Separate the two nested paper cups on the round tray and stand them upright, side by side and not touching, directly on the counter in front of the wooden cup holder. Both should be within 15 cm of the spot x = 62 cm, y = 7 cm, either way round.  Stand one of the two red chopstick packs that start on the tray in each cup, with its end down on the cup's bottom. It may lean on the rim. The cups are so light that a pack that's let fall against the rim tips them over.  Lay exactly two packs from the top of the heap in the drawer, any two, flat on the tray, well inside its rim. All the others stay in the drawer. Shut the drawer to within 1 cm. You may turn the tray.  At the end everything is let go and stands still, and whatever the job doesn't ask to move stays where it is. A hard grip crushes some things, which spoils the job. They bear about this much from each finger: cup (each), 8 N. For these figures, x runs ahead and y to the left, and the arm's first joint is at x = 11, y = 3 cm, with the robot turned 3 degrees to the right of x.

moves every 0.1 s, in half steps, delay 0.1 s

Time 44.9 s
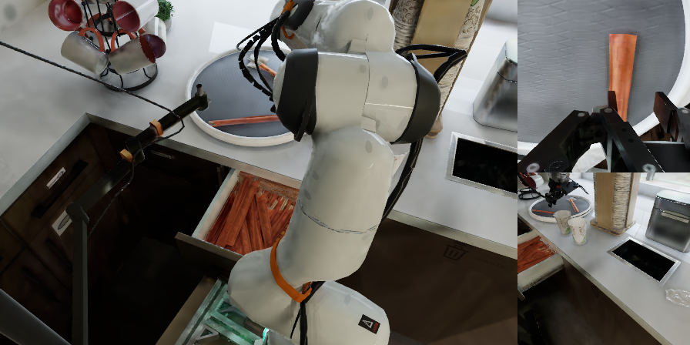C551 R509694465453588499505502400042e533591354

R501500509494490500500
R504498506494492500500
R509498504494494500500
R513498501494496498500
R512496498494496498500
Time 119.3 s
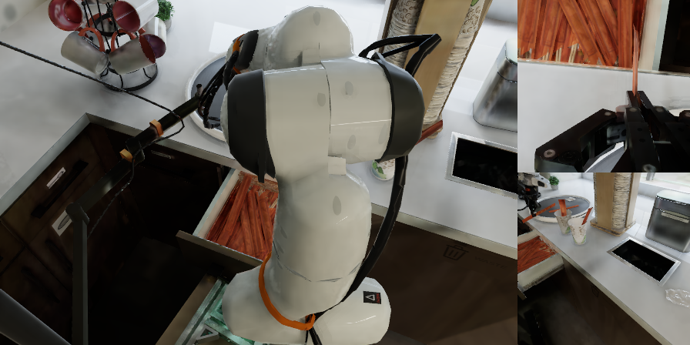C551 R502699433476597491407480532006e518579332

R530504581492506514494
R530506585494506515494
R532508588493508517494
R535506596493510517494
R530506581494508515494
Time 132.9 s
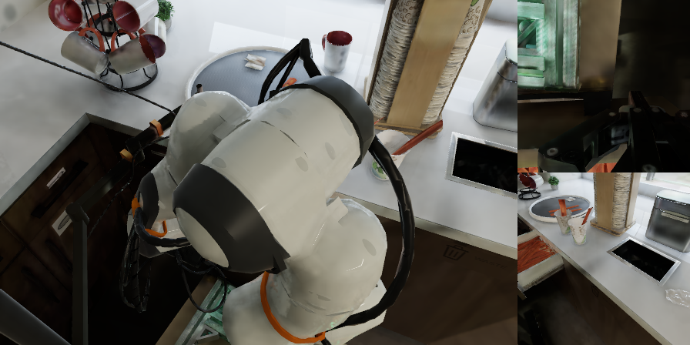C551 R460730364494599489411500546000e506576311

hold
R506500513
R512500530
R520500547501500498500
R524502559
R526502579510502496500
R526504590516502493500
R524506590519502495500
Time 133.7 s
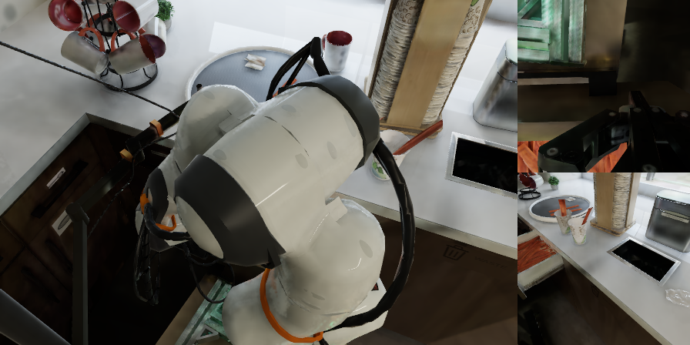C551 R464730370498600493410501544000e506576313

R528506602524504494500
R530506609526504493500
R523504598523504496500
R524504600523504496500
R525504605525504497500
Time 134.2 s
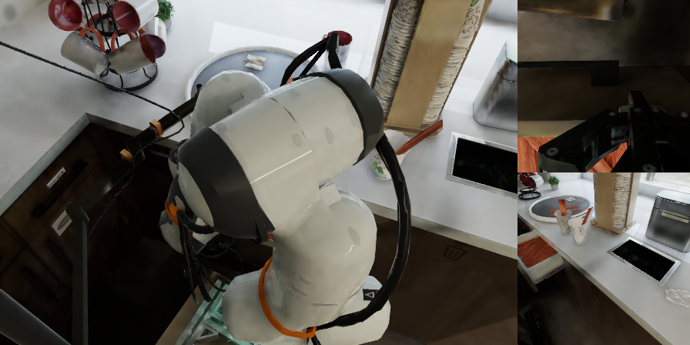C551 R471730385506599509410501544000e507576319

R519504594523504496500
R521504603525506497500
R524504611525506497500
R523504604522504498500
R526504612524504494500
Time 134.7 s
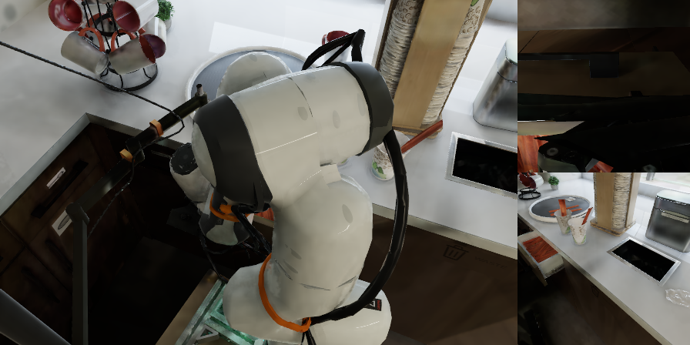C551 R476730397512596526410499543000e510578327

R532504618527504491500
R531504611523504490500
R531502616523506490500
R530502613523504492500
R525502598520504493500
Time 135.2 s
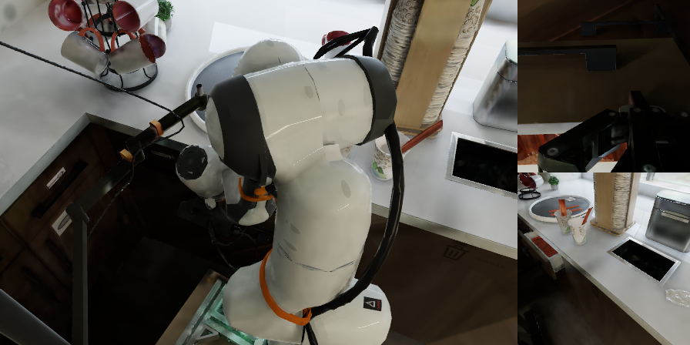C551 R481730411516590540410497544000e513580335

R523504587513504494500
R521506577506504496500
R515508560
R514508555
R516510552
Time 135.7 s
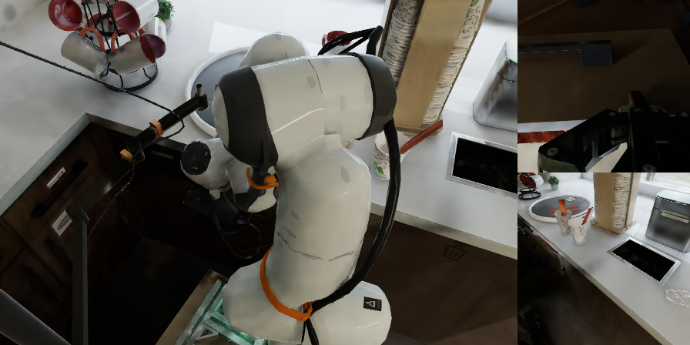C551 R484729421519587546411495545000e514582340

R518510552
R516510545
R518510546
R518510546
R520510547
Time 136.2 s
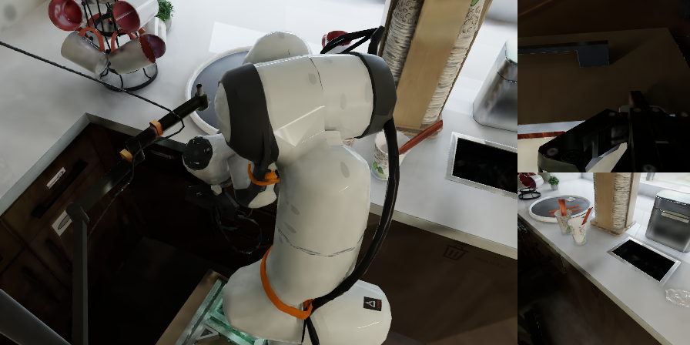C551 R485729425519587546411495546000e515583342

R521510549
R520510547
R518510542
R517510537
R515510532
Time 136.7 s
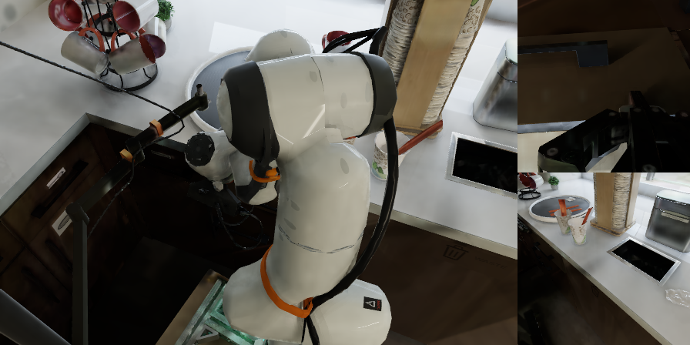C551 R486729428519587546411495546000e515583344

R516510530
R515508527
R513508520
R509504514
R509498514
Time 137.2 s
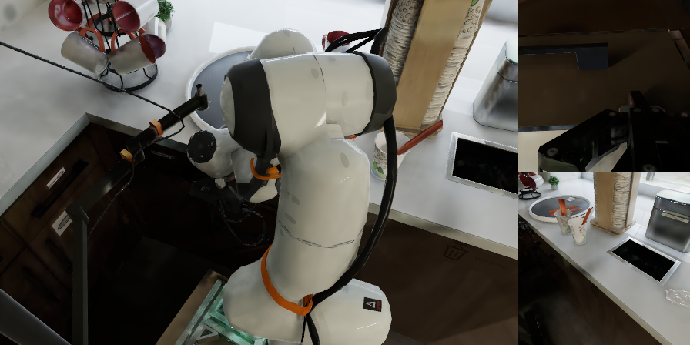C551 R487731430519587545411496544000e516584346

R509496514
R509494514
R499488487
R488482461
R478478437
R476478430
R471444406503502499540
R469412389503504499540
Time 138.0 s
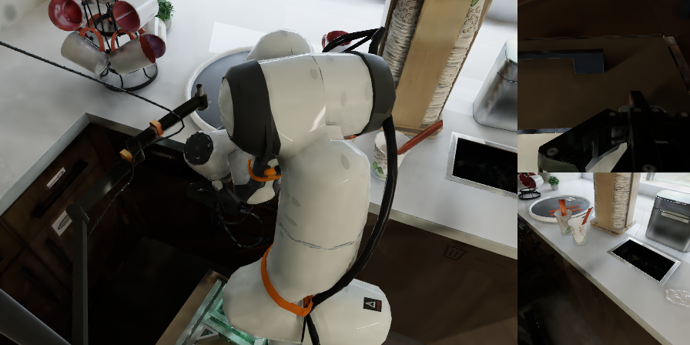C551 R484730427518587545410496543001e515583343

R477418402503504499540
R488434422503500497539
R500462440503500499530
R505486450500500500521
R503500456497500503512
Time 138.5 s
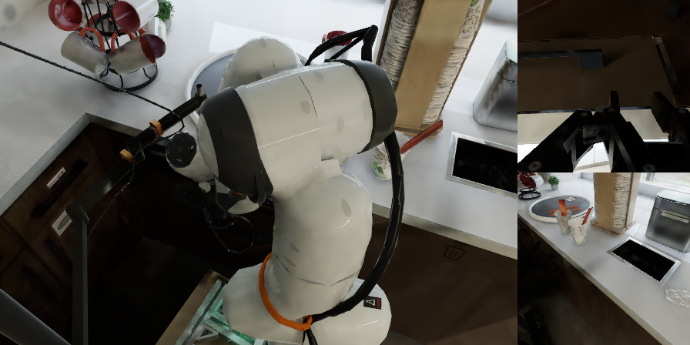C551 R481719419521586547411497545042e511578328

R497504460
R496502466
R497498480
R497496490
R497496497
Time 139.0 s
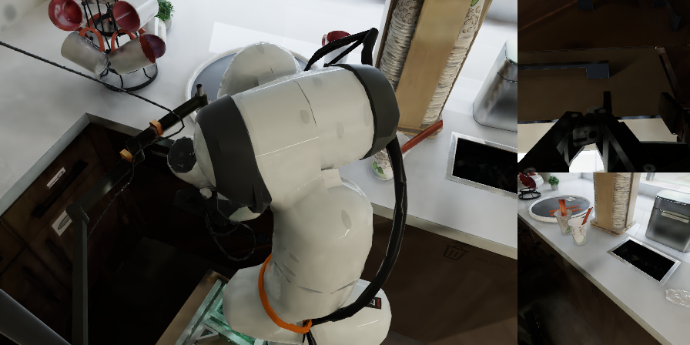C551 R481719414519587545411497545050e511577325

hold
hold
hold
hold
hold
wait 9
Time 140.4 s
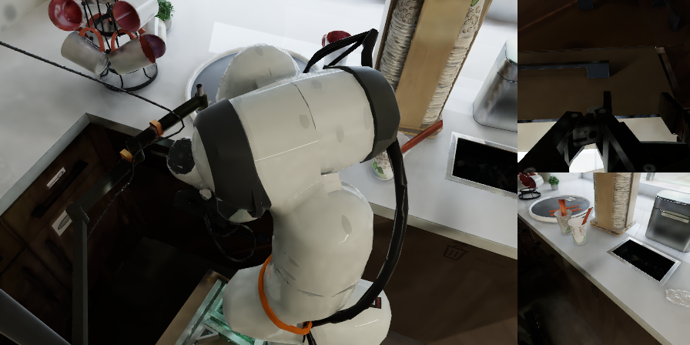C551 R481719414519587546411496545050e511577324

R499500504
R499498504
R499498504
hold
hold
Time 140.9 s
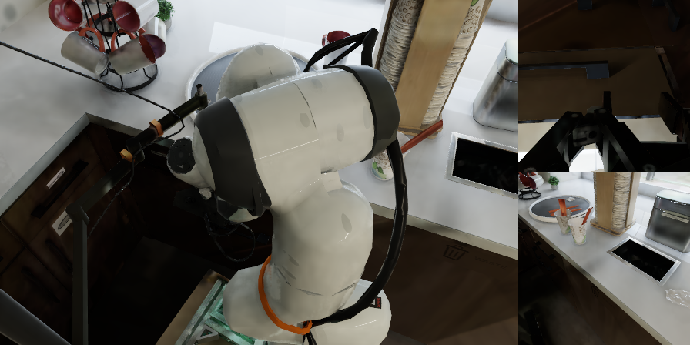C551 R481719414519587546411496545050e511577324

hold
hold
hold
hold
hold
